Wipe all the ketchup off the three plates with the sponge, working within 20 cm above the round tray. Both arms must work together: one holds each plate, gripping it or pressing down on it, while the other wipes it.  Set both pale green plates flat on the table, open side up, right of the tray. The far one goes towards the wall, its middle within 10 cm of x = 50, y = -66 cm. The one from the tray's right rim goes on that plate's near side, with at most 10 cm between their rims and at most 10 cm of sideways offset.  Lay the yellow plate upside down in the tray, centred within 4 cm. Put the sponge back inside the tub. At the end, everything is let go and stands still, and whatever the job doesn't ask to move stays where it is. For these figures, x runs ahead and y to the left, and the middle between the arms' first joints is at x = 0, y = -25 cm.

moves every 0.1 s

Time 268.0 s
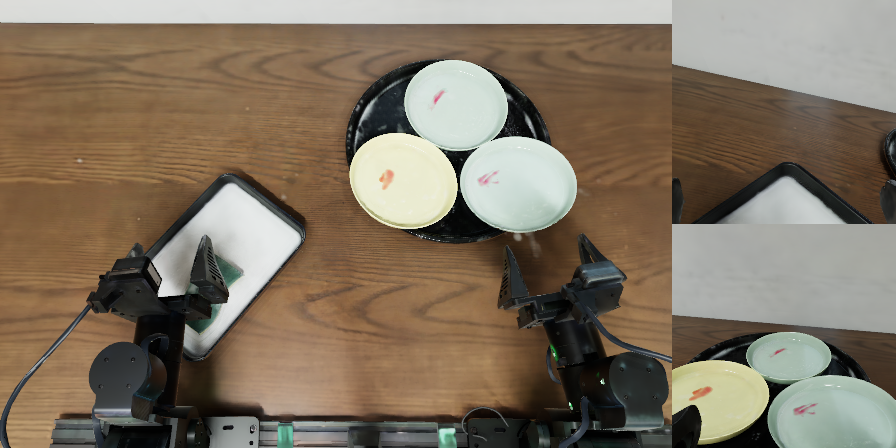C570 R557648298488505599599494512093 L438651300499511599598479503093

R506504506492502502494 L500506494494504503500
R512507511484503503494 L501511489488509506500
R517506516479505505491 L504504485488514508500
R517494517481504506494 L511488484493520509500
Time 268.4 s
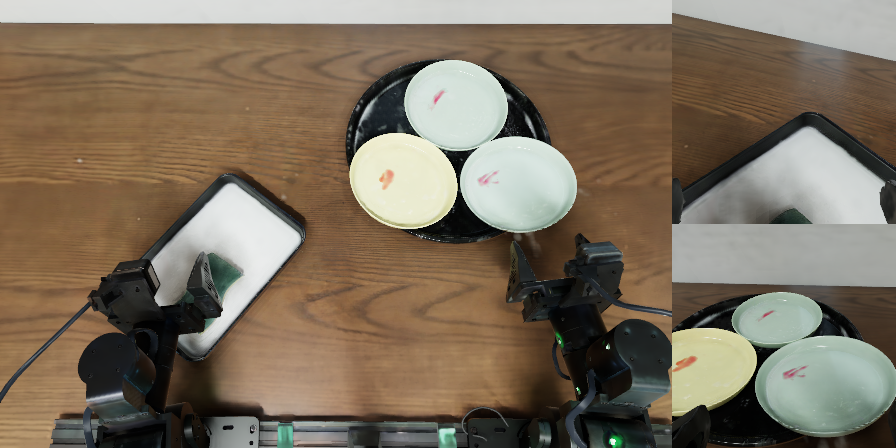C570 R562655301493526596600498508083 L435661295500532595598482506093

R516492518481504506491 L515488485492523510500
R516494518481504506494 L517492485491525511500
R516493519482504506492 L517493485491526512500
R517494520482504506494 L515492486493525513500
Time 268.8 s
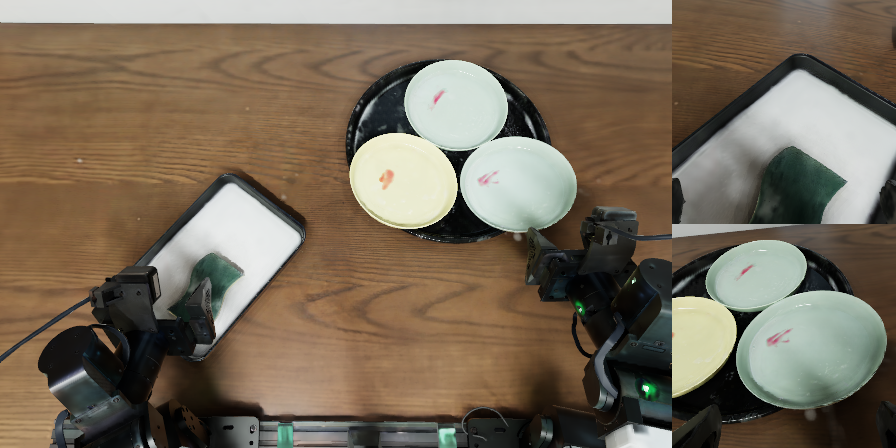C570 R567659305496553585600506501072 L436666288513552585599486494093

R517494521482504506491 L513491487494525514500
R518494522482504505494 L509492488494524515500
R519493523483505504491 L506493489494524515500
R520493524483505504494 L503495490493523515500
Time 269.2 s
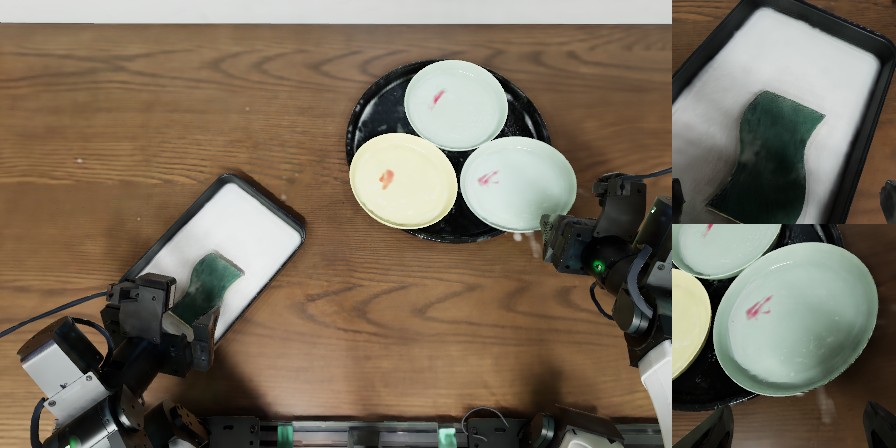C570 R572662310494575566599513494060 L440670281526567569596489476093

R522494524483506503491 L500494494496520514500
R524495524482506503494 L498493497498516513500
R524497524482506503491 L496491500502510511500
R525498525482506502494 L495489503503506508500
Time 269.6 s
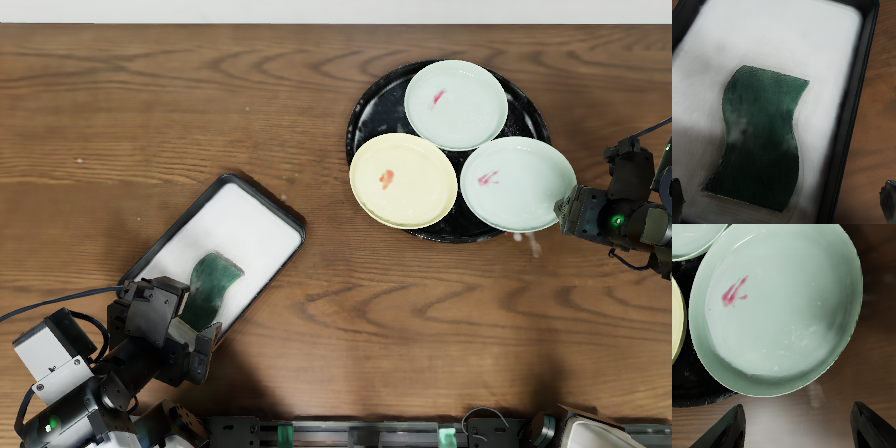C570 R576664314492588547598517486050 L440672279530574560593493463093

R525499525482507502491 L496488504504503506500
R526500525481507501494 L497488505504502504500
R526501524482507501492 L497488505504501503500
R524501522486506501494 L497488505504501503500
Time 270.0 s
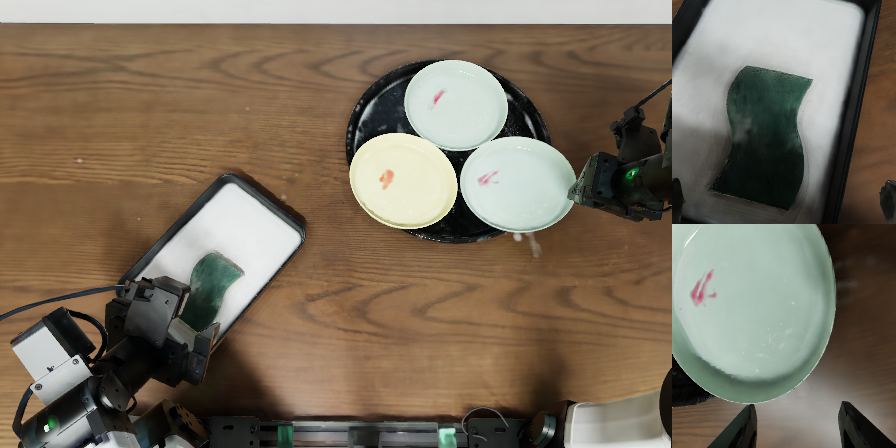C570 R582666319489597521596516477039 L440671279528575560592496461093

R521501519489506500500 L498490504503501502500
R516499515494504499500 L499493502
R514499513495504499494 L500496501
R514498511495504499494
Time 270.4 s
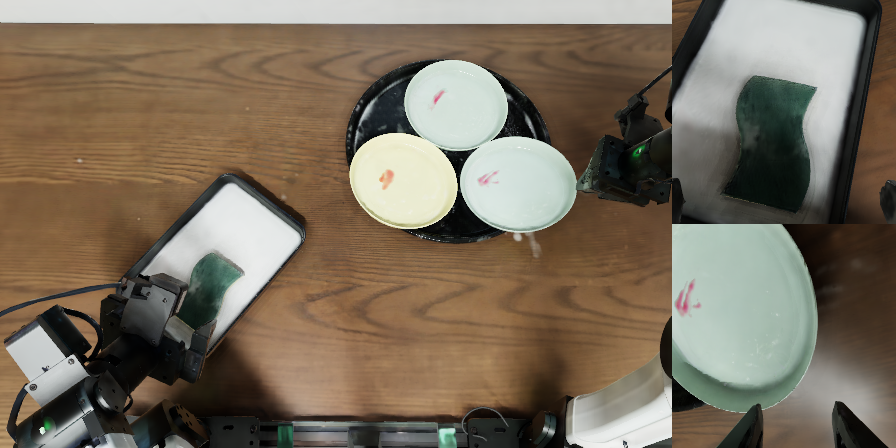C570 R585667323487599510595515473033 L439669280527574562592499460093

R515500512494504499500
R515501512494504499500
R514502511493504500500
R514502511494504500500
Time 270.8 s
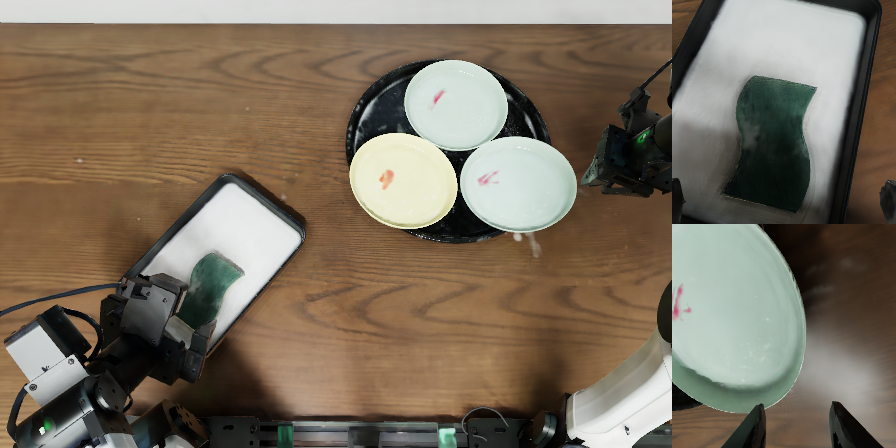C570 R588668325486599500594514469031 L439669280527574562592499460093

R512501510497503499500
R510500507499503498500
R508499505
R507499505
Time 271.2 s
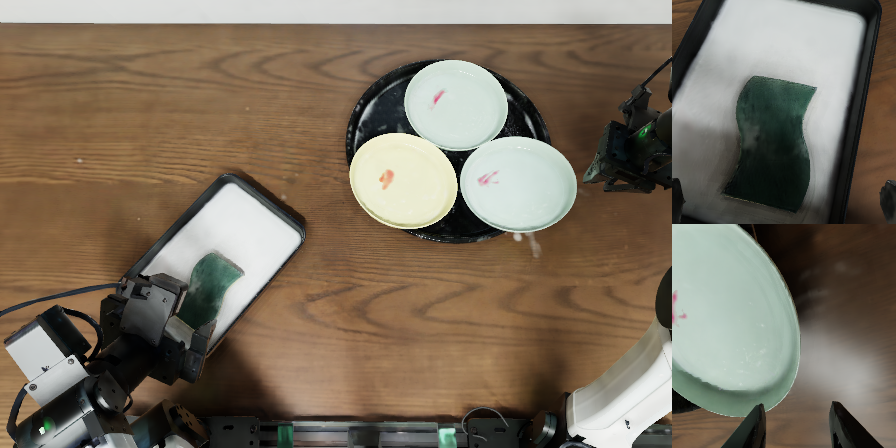C570 R589668326486599498594513467031 L439669280527574562592499460093

R507499505
R507499505
R506500503
R504501501
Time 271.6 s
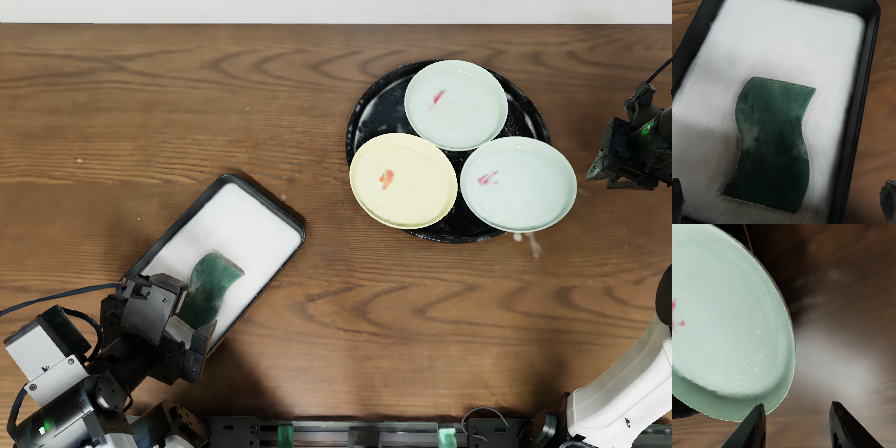C570 R590668327487599499593512466031 L439669280528573562592499460093

hold
hold
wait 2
R497510499 L499512509500498500492
R495520498 L498524519500496500492
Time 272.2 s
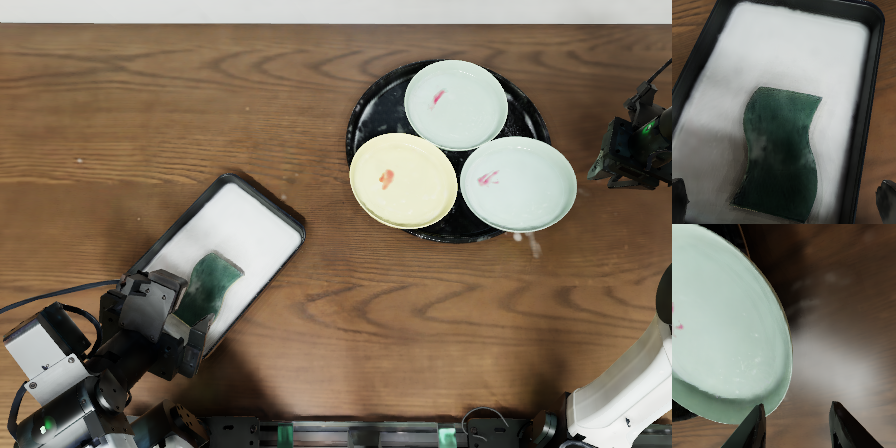C570 R591669328488599500593512466031 L438667283526570566591504459087

R492528495 L499537519497494498500
R490530491497499501500 L501550509491491495500
R490527493497499501500 L500549504490491496500
R491524493497499501500 L500545501491492497500
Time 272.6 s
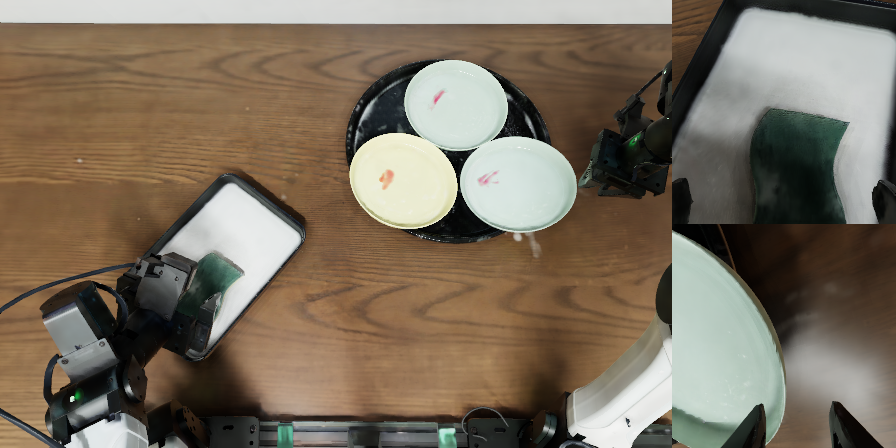C570 R590676327488599500593512465031 L439677290526569568592504461085

R491521494497499501500 L500538498492493497500
R491520494497498501500 L500534495492494498500
R491518495498498501500 L500530495493496499500
R490517495497498501500 L501528494494496500500
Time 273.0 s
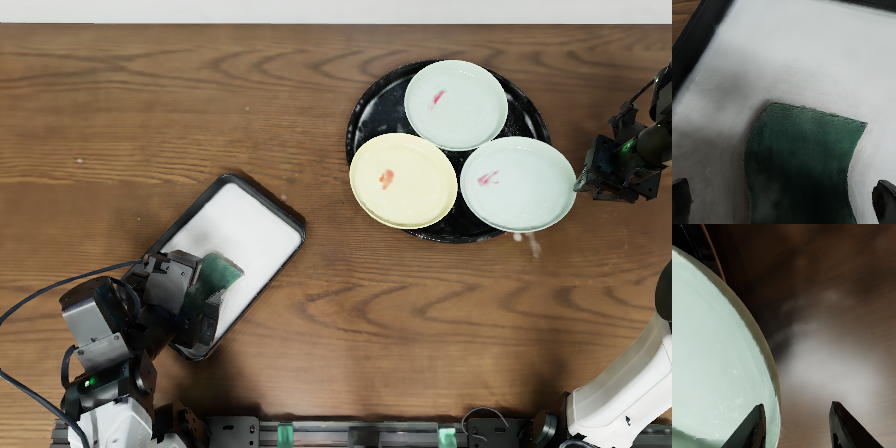C570 R591680327488599500593511464031 L439682292525570567593501464085

R490515495497498501500 L501527493494497500500
R490514495497498501500 L501525493495497500500
R490512495 L500524493495497500500
R490510494 L501523492495497500500
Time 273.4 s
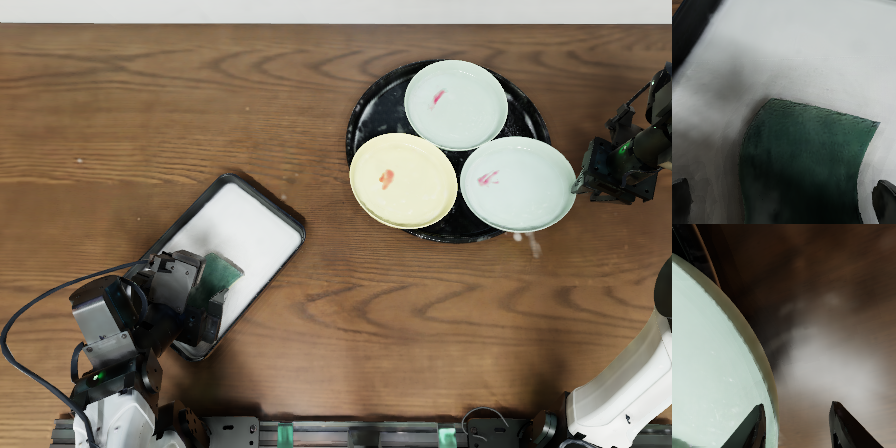C570 R590682327488599499593511464031 L439686293525570567593501464085

R490509495 L501522492495498500500
R490509495 L501520491495498500500
R490508495 L501517491495498500500
R490508495 L501515490495498500500
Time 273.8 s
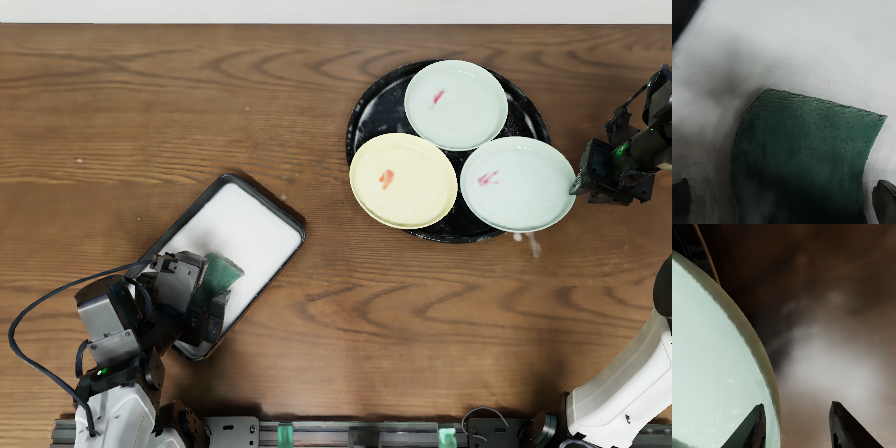C570 R589683327487599498593511465031 L439689293525572565593499464085

R492506496 L501513491496498501500
R496503498 L500513491496498501500
R499502499 L500513491496498501500
L500510494497498501500
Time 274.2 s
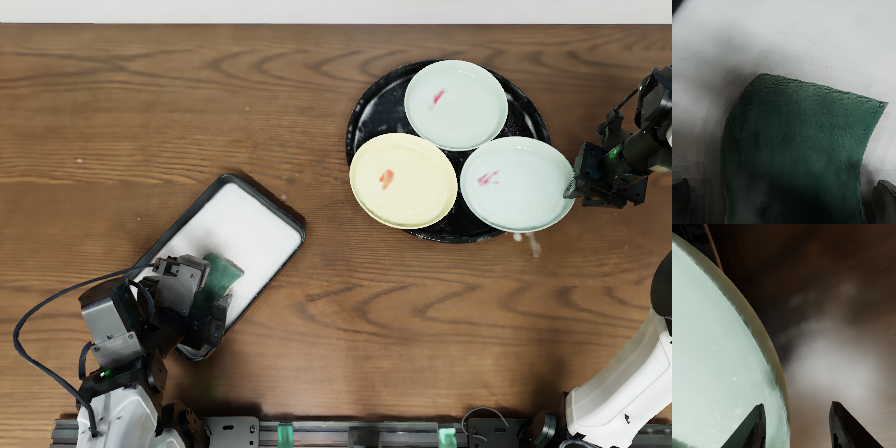C570 R588684326487599497593511465031 L440691292525573564594499465085

L500506497
L500505496
L500505495
L501504496
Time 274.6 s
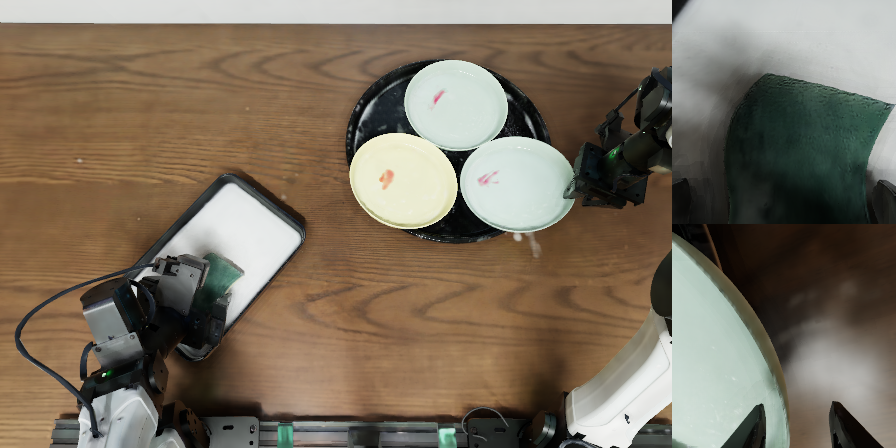C570 R588684326487599497593511465031 L439691292523573564594499467085

L501504496
L501504496
L501504497
L501503497
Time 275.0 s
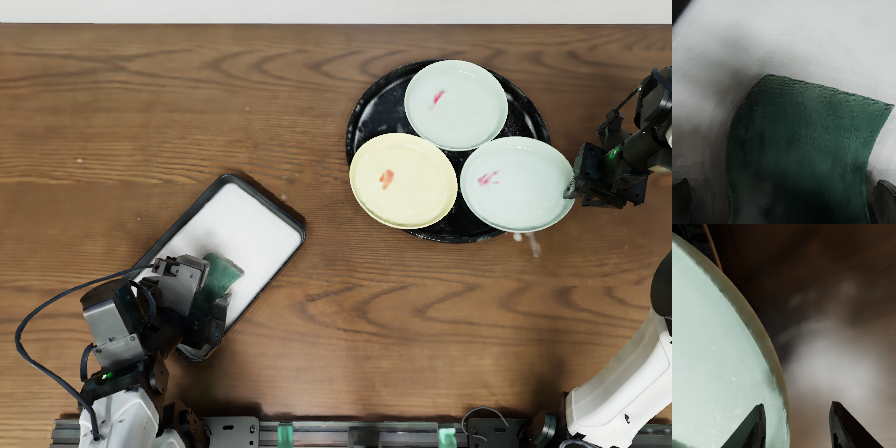C570 R588684326487599497593511465031 L439691292523573565594500467085

L500503498
L500502498
R500500500501500500470 L500502499499501500481
R500500500500500500470 L499502499500501500481
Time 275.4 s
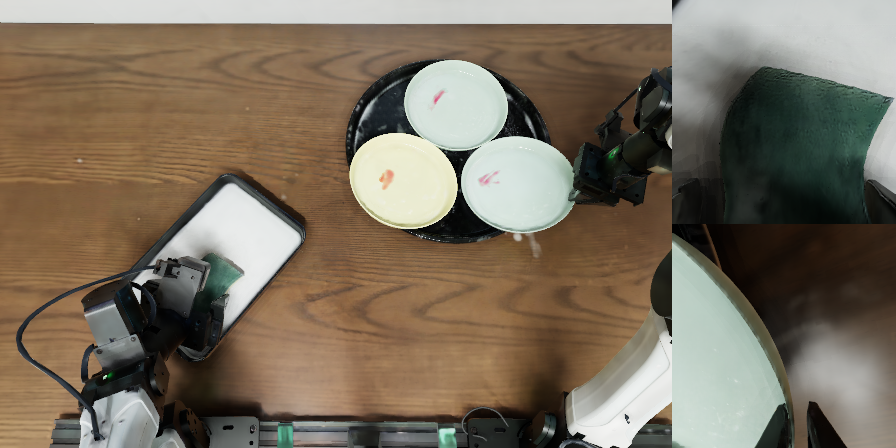C570 R588684326487599497593511466010 L439691291523573564594499467075

R500499499500500500490 L498500502500500500485
L498497504501500500492
L498497504502500500481
L497496504502500500483
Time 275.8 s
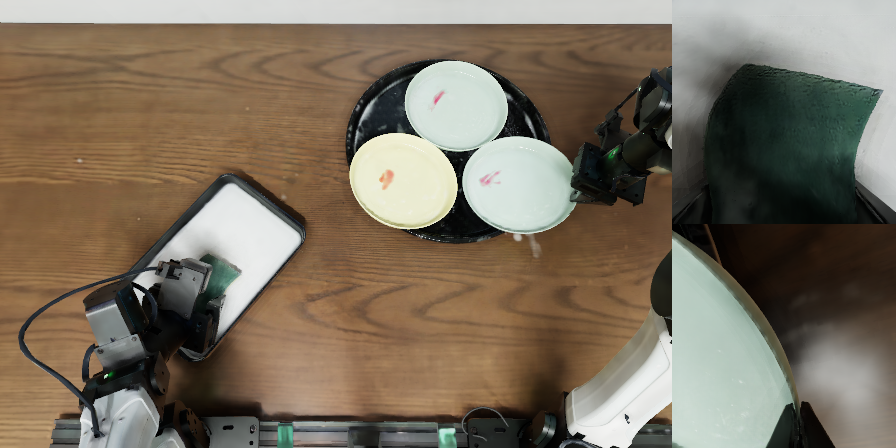C570 R588685326487599498593512465004 L440692291524574563594499466058

L498496504502500500487
L498496504502499500487
L498496504502499500487
L498496504
L498496504
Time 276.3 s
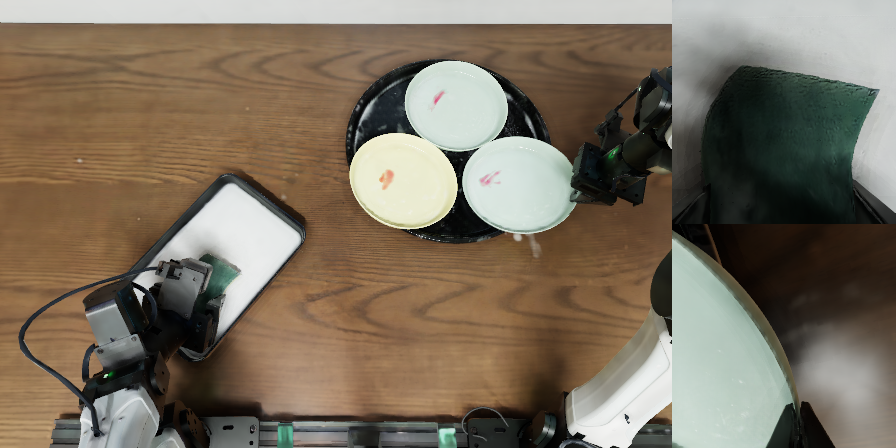C570 R588685326487599498593512465004 L440692291524574563594499465057

L498496503
L498497503
L499497503
L499497502
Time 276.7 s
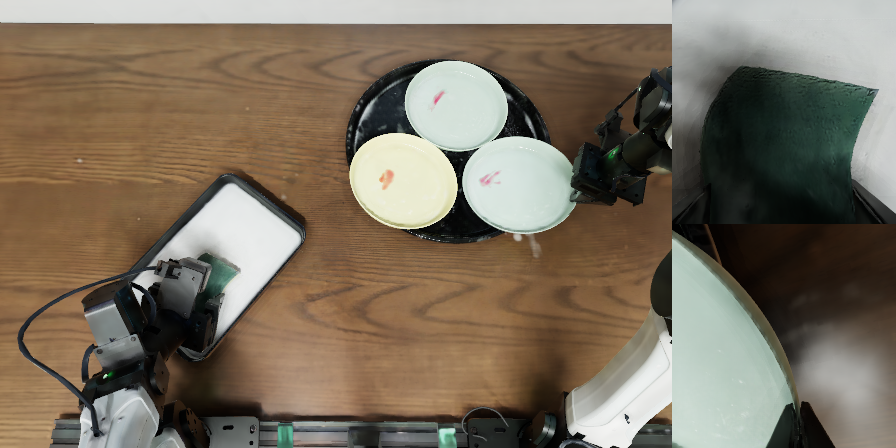C570 R588685326487599498593512465004 L439692291524574563594499466057

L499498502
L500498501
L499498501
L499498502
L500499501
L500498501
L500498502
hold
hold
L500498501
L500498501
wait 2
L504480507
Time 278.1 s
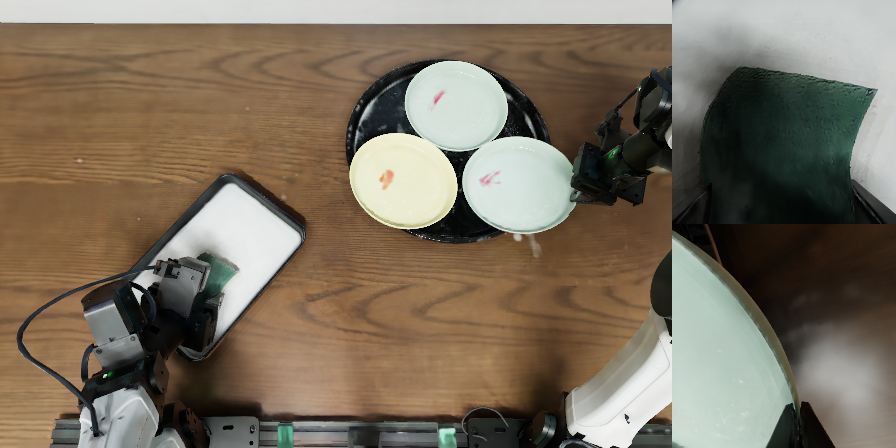C570 R588685326487599498593512465004 L440692291524574562594498466057

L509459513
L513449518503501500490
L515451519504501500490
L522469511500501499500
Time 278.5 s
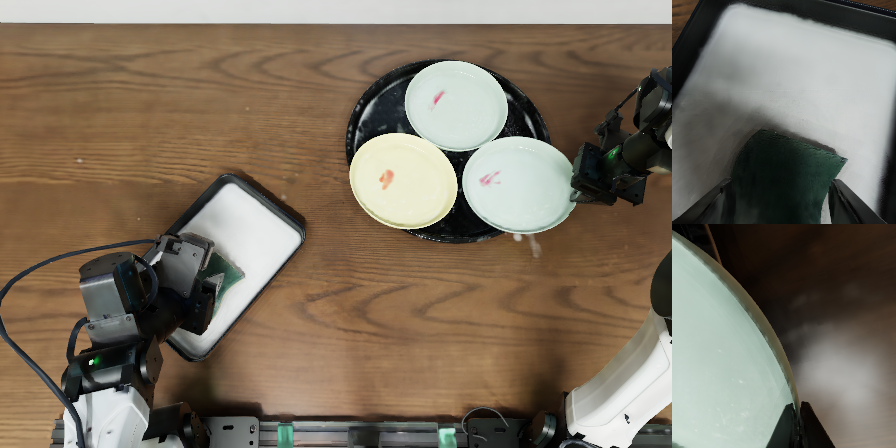C570 R588685326487599498593512465004 L445677296526574562593499462044

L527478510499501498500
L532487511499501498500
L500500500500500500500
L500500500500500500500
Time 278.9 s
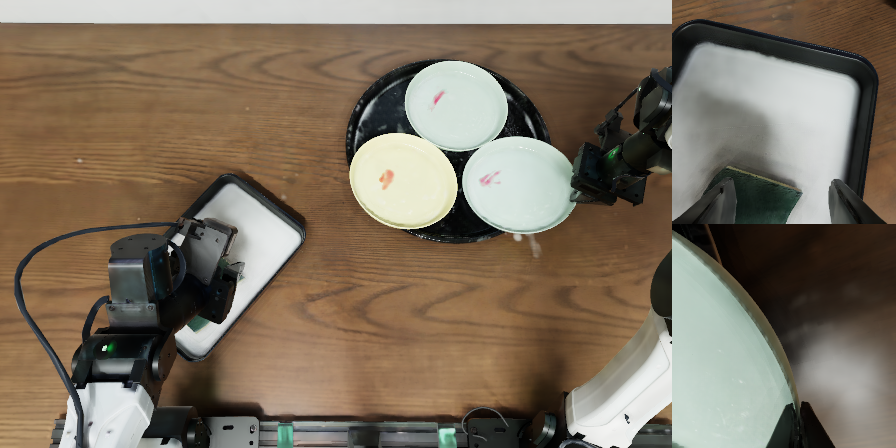C570 R588685326487599498593512465004 L451673298528574561592498460044

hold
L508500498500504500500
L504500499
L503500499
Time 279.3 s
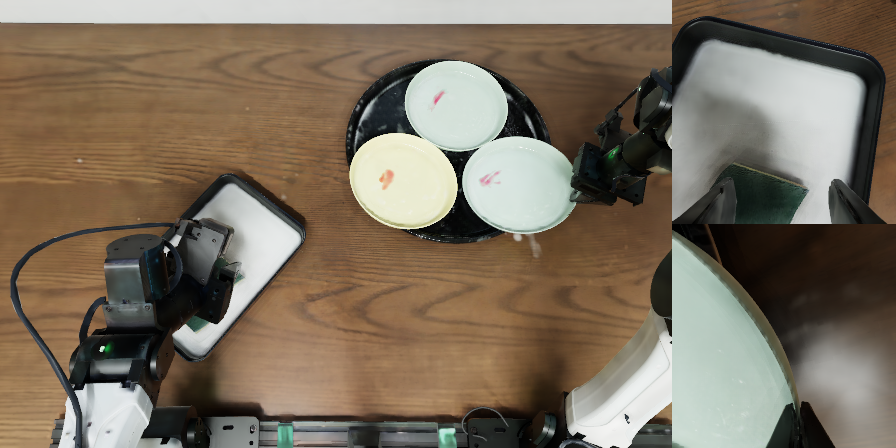C570 R588685326487599498593512465004 L451673298528574561592498460044

L503500499
L492507492501504500524
L480513484501505501524
L474519479501507501512
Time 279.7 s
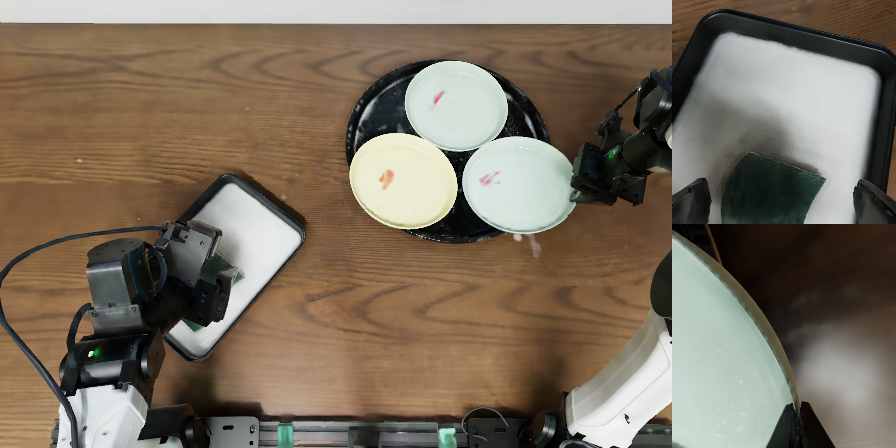C570 R588685326487599498593512465004 L445673297527574562592499462068

L482528477500510500509
L491531481501511500508
L501524485501511499500
L506523490501509499500
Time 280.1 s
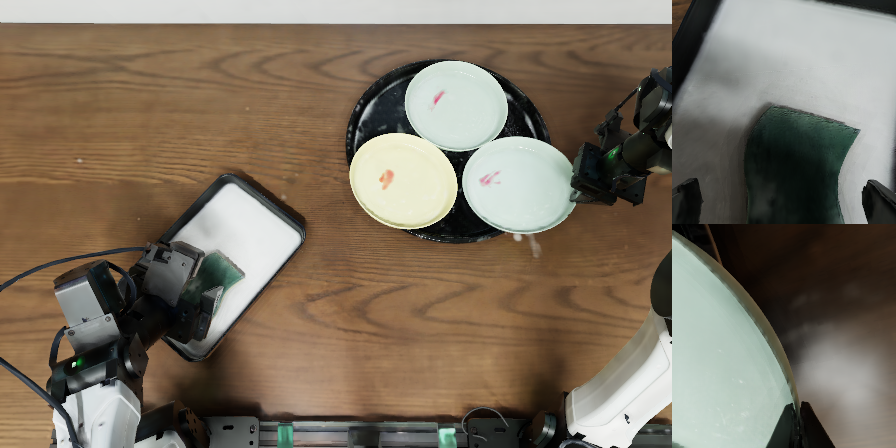C570 R588685326487599498593512465004 L440680293529574561590500457076

L507522494501506498500
L507525492500504498500
L506522491498503497500
L506520491498502497500
